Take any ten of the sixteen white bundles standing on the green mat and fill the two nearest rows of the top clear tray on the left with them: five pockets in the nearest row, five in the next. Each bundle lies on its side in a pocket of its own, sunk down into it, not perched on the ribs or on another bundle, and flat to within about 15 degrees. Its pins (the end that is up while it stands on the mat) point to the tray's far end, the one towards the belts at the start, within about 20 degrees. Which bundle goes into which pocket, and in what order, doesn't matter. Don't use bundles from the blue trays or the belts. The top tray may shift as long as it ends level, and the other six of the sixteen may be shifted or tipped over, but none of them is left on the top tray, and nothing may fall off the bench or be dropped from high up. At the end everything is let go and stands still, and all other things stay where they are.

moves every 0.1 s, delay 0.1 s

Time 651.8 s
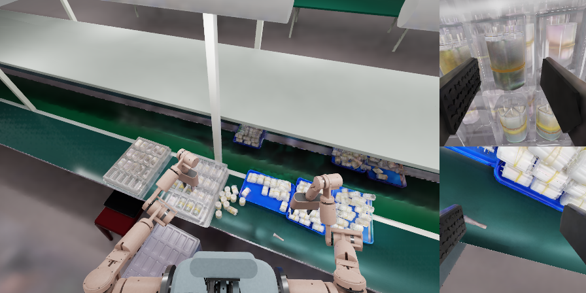C551 R602790368501600499600499497082e620756323 L441790410499600497584499446052e410724352

L511486497505518496500e483506500
L510486497505518496500
L513485497505518497500
L516483496505518497500
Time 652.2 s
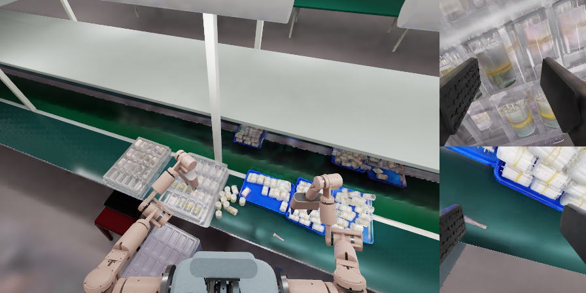C551 R602790368501600499600499497082e620756323 L446785409504600503569499428052e406726352

L519482495504518496500
L520482494504518496500
L522480494505518497500
L524479494505519497500
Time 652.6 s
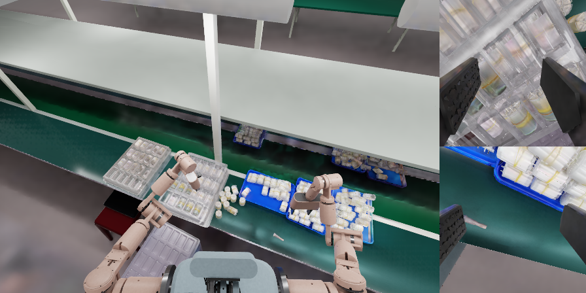C551 R602790368501600499600499497082e620756323 L454777406511599507545502411052e405726352

L527478493505519496500e500490504
L529477492505518496500e501488504
L517485496503510498500
L505495499
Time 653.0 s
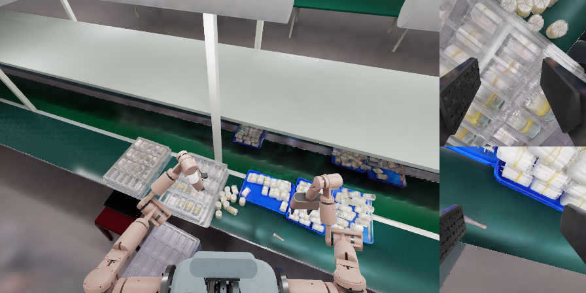C551 R602790368501600499600499497082e620756323 L464769403517598510523506403052e405723353

hold
hold
L505506500500503500500e501502499
L519521498501509498500e505509497
L537541495502517497500e511519493
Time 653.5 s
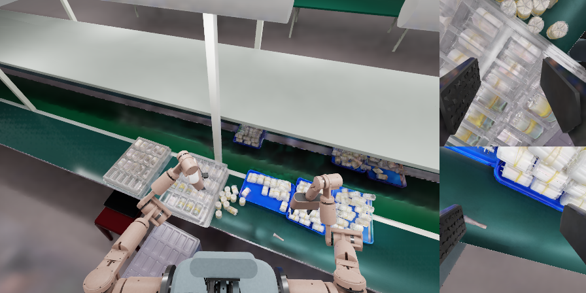C551 R602790368501600499600499497082e620756323 L467772403519598510518506402052e407725352

L551558490504523496500e516526489
L560567484505527495500e519531486
L563570477506529495500e521532483
L562566472507527494500e521530482
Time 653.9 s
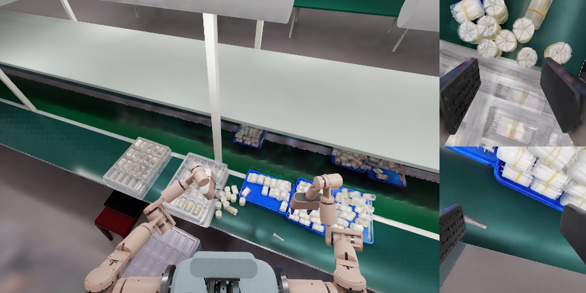C551 R602790368501600499600499497082e620756323 L490797397529595508480514403052e413735348

L555557471506524494500e518527483
L542543475505519495500e515520485
L527525483504511497500e509513490
L511511492502505499500e503505496
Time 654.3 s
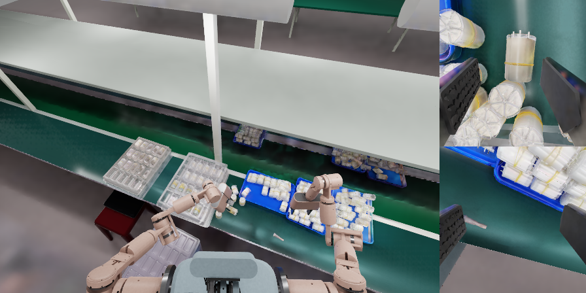C551 R602790368501600499600499497082e620756323 L507815388538592506456524414052e419743343

L502503497
hold
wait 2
L501506500
L502512500500501500500
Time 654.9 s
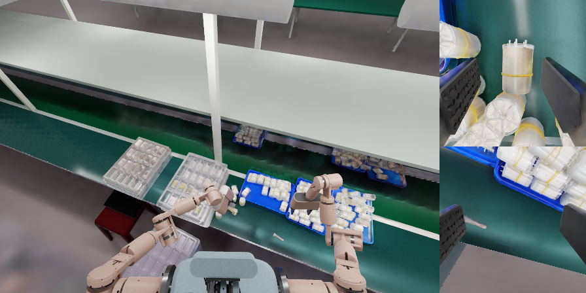C551 R602790368501600499600499497082e620756323 L508817388538592506454525415052e420744341

L502515499499502500500
L503514499e510507492
L503514499500502500500e510508491
L504514498
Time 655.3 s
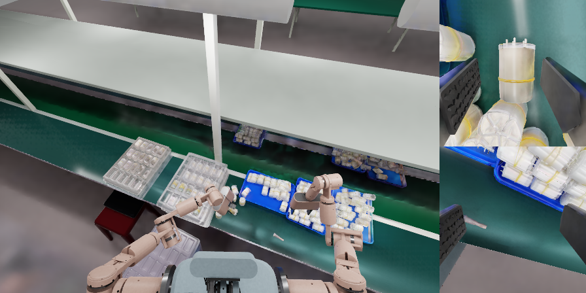C551 R602790368501600499600499497082e620756323 L509823387538593505451524416052e422745340

L503515499
L503515500
L503514500
L502508499
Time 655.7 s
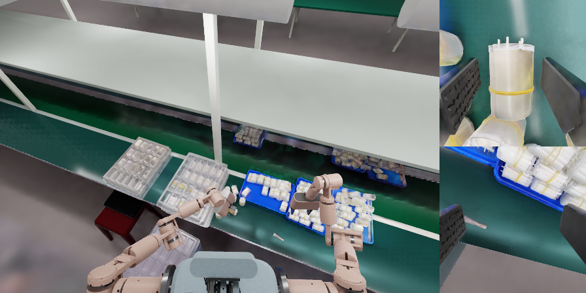C551 R602790368501600499600499497082e620756323 L510829387538592505451524416052e425746338

L500503499500500500478
L500501500500500500478
L500500500500500500490
L500500500500500500492
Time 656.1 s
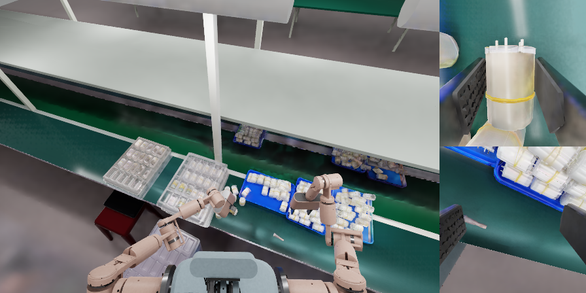C551 R602790368501600499600499497082e620756323 L510829387538592505451524416039e425746338

L500500500500500500492
L500500500500500500492
L500488499
L499475499
L498464498
L497459496
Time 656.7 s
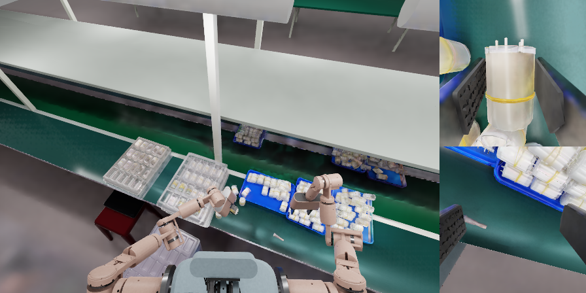C551 R602790368501600499600499497082e620756323 L511820386538592504452524416039e424746339

L497457493e493498504
L496457491e494497503
L496457488
L495457487
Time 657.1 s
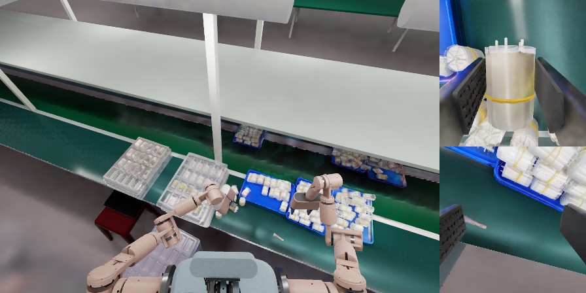C551 R602790368501600499600499497082e620756323 L509803382538592505451524416039e421744341

L497474492
L499492499
hold
hold
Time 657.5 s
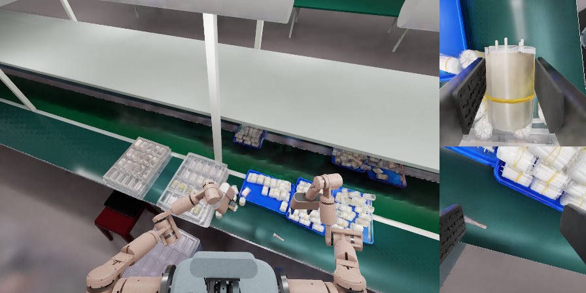C551 R602790368501600499600499497082e620756323 L508796380538592505451525416039e420743342

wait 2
L499499501500499500490e499501499
L497496505500495499490e500503498
L494493510499489499490e500505497
L490491515499483498490e500507495
L485488519499479498490e500510493
